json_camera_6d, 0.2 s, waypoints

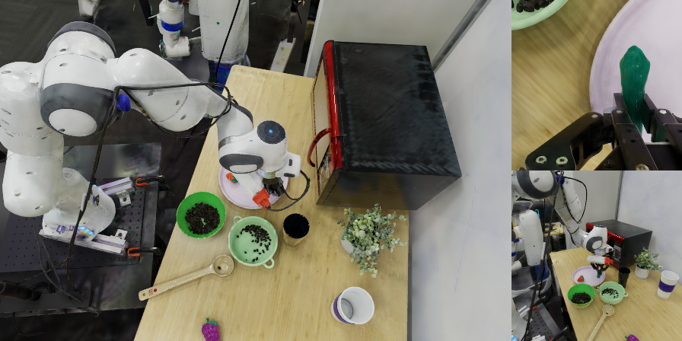R 43 62 1096, 1 46 89, -59 -72 38, 20. Camera 1056, 1 -46 -89
{"arm": {"position": [0.043, 0.062, 1.096], "rotation": [-0.810, 0.526, -0.259, -0.586, -0.716, 0.379], "gripper": 0.020}}

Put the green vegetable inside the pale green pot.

{"arm": {"position": [0.021, 0.084, 1.051], "rotation": [-0.811, 0.518, -0.274, -0.586, -0.721, 0.370], "gripper": 0.000}}
